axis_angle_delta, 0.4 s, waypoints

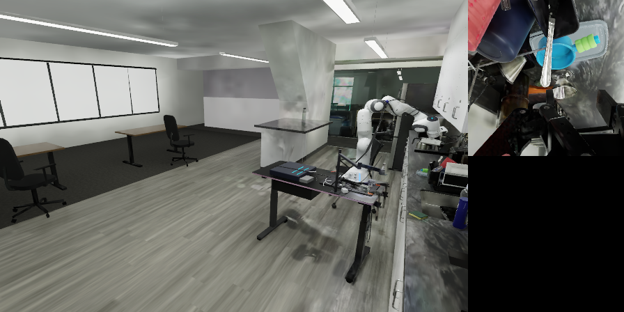R 469 358 304, 16 59 -79, -97 26 0, 50. Camera 541 -2340 818, -64 72 -27, 75 66 0

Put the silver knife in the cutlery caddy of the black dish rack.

done
